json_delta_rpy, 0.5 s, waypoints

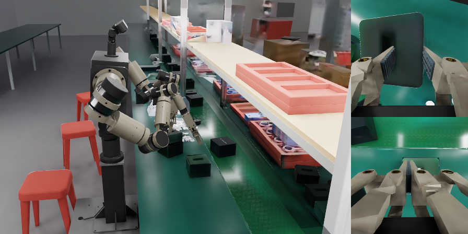R 431 -238 157, 44 0 -90, 0 -100 0, 0. L 297 6 119, -23 -46 -86, -49 81 -31, 38. Camera 93 -1769 858, 13 93 -34, 99 -14 0

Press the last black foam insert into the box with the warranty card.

{"right": {"position": {"x": 0.0, "y": 0.0, "z": 0.1}, "rotation": {"roll": -0.1, "pitch": 0.0, "yaw": 0.0}}, "left": {"position": {"x": -0.5, "y": -2.0, "z": -3.7}, "rotation": {"roll": 2.6, "pitch": -0.7, "yaw": 0.1}, "grip": 0.00}}
